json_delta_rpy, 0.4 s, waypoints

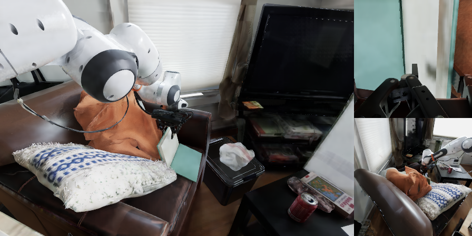R 728 -91 312, -4 3 -100, -9 100 4, 47. Camera 35 -389 861, 81 29 -50, 37 -93 5

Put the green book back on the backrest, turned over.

{"arm": {"position": {"x": 6.4, "y": -19.2, "z": -6.4}, "rotation": {"roll": -6.9, "pitch": -0.8, "yaw": 0.6}, "grip": 0.54}}
